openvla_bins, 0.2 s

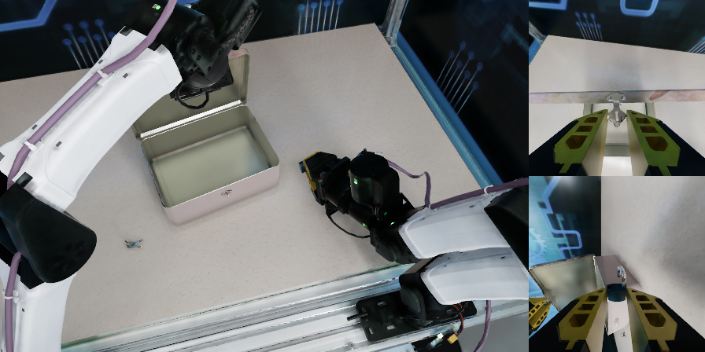R 88 -16 752, -52 -45 73, 24 75 62, 23. L -125 -162 641, -28 -12 95, 91 -35 23, 23. Camera 702, 0 -54 -84

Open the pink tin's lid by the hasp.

128 128 128 128 128 128 0 128 128 129 128 128 128 54
